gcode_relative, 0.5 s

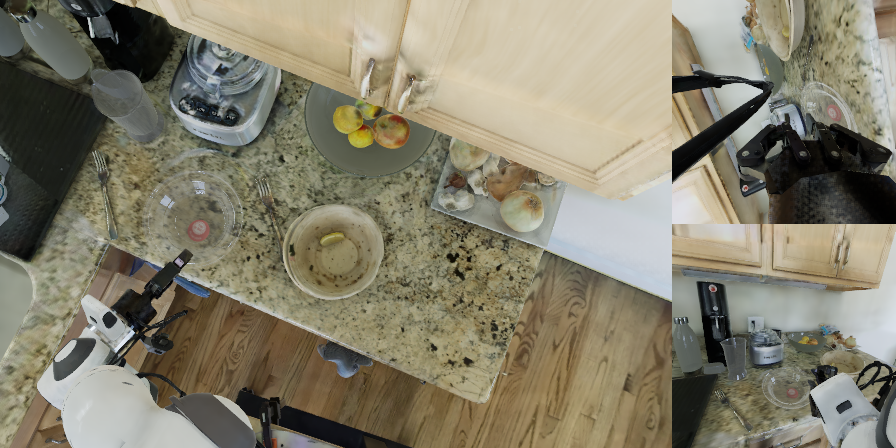R 406 413 131, 91 -33 -26, -15 31 -94, 34. Camera 338 79 1317, 19 5 -98, 30 -95 1

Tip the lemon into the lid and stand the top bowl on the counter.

G91 G1 X52.1 Y-52.9 Z0.9 A6.3 B14.1 C-14.1 S34.1
